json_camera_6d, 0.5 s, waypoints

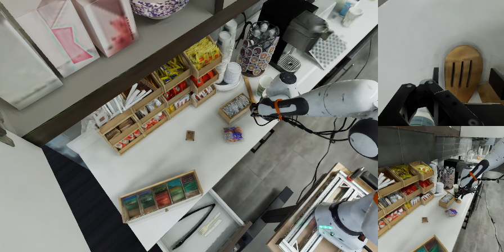R 396 -88 1163, -3 32 95, -98 17 -9, 67. Camera 1037, 0 -44 -90
{"arm": {"position": [0.396, -0.088, 1.163], "rotation": [0.193, 0.930, -0.312, -0.981, 0.174, -0.088], "gripper": 0.067}}

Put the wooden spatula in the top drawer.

{"arm": {"position": [0.393, -0.077, 1.184], "rotation": [0.194, 0.931, -0.310, -0.981, 0.175, -0.088], "gripper": 0.067}}
